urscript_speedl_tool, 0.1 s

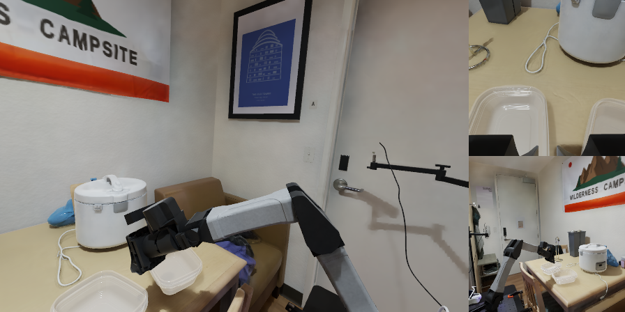R -236 393 467, -77 51 37, 44 0 90, 22. Camera 520, 1 14 99, 100 -7 0

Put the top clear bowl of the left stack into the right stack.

speedl(in_tool([-0.021, -0.002, 0.016, 0.00, 0.00, 0.00]), a=5)
rq_move(179)
